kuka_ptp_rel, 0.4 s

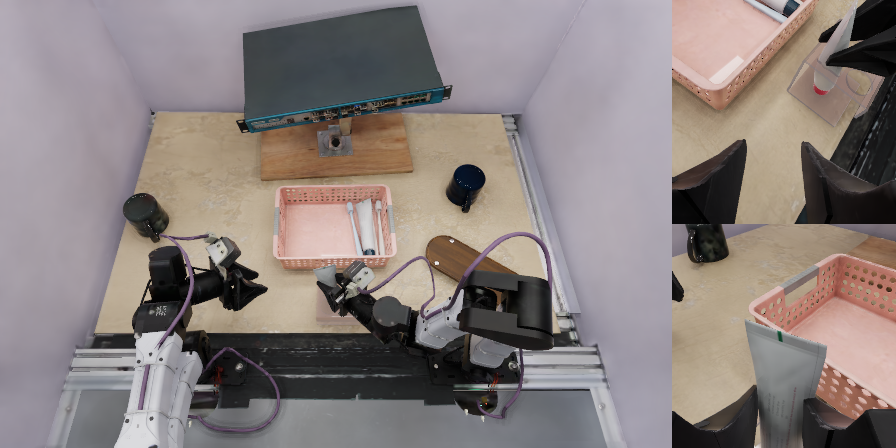R joints 76 92 16 73 31 3, 172 27 110, 70 71 -7, 71 -71 -3, 27. L joints 5 26 19 -31 59 19, 160 176 133, 47 -82 -34, -79 -56 25, 42. Camera -160 17 970, 48 -1 -88, 0 -100 1

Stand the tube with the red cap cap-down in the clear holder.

R: PTP_REL {A1 0.28, A2 1.00, A3 -0.21, A4 1.68, A5 0.52, A6 -0.44}
R: GRIP(52.5)
